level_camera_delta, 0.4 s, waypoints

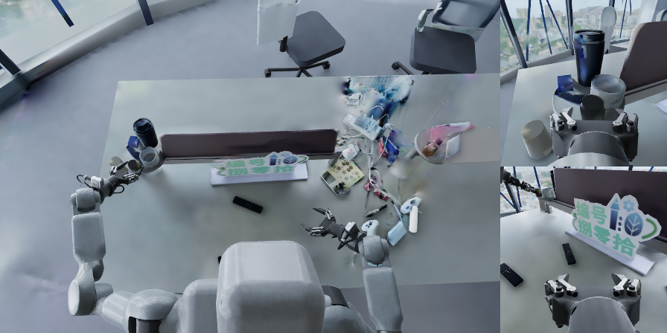R 261 1221 357, -62 57 54, 66 0 75, 89. L -509 1214 591, 32 50 80, 93 -1 -37, 81. Camera 1394, 1 90 44, 100 -1 0

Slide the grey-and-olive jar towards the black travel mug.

R500500500501500500501 L500499502501499500449
